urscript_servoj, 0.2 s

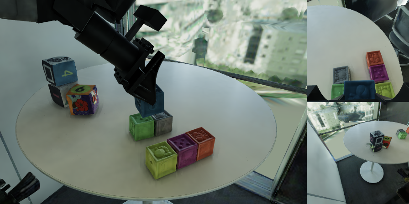R joints -16 110 101 -33 13 13, 485 -169 159, 63 -41 -66, -56 -83 -3, 45. Camera 149 -409 374, 73 48 -49, 56 -83 2
servoj([-0.2792, 1.9270, 1.7692, -0.5807, 0.2246, 0.2308])
rq_move(98)

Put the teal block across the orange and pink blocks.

servoj([-0.4086, 2.1444, 2.0053, -0.6670, 0.0672, 0.0620])
rq_move(140)
